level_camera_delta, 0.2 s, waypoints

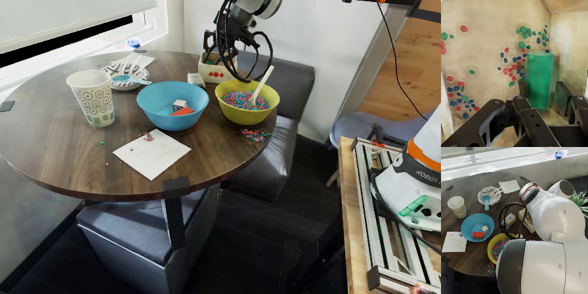R -8 324 854, -42 91 3, -91 -42 8, 37. Camera 359, 6 65 76, 100 -9 0

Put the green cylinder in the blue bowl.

R499508499500500500499
